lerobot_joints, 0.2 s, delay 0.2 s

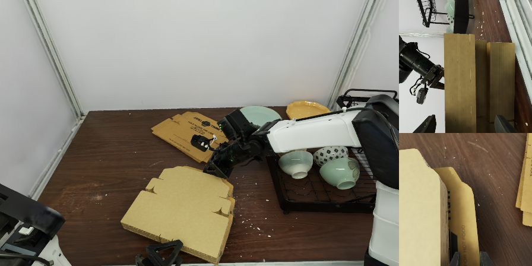R joints 45 108 70 -14 -15 -13, 305 -31 87, 24 59 -77, 90 -43 -5, 21. L joints -104 113 19 77 -58 74, 58 48 78, 69 -71 -15, -14 7 -99, 62. Camera -191 -15 654, 76 1 -65, 0 -100 -2
{"right_j1.pos": 45.4, "right_j2.pos": 108.0, "right_j3.pos": 69.8, "right_j4.pos": -14.0, "right_j5.pos": -14.6, "right_j6.pos": -13.1, "right_grip.pos": 23, "left_j1.pos": -104.3, "left_j2.pos": 112.7, "left_j3.pos": 19.4, "left_j4.pos": 77.1, "left_j5.pos": -57.5, "left_j6.pos": 73.7, "left_grip.pos": 66}

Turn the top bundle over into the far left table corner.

{"right_j1.pos": 45.5, "right_j2.pos": 107.8, "right_j3.pos": 69.7, "right_j4.pos": -14.2, "right_j5.pos": -14.8, "right_j6.pos": -13.3, "right_grip.pos": 24, "left_j1.pos": -104.3, "left_j2.pos": 112.7, "left_j3.pos": 19.4, "left_j4.pos": 77.1, "left_j5.pos": -57.5, "left_j6.pos": 73.7, "left_grip.pos": 66}
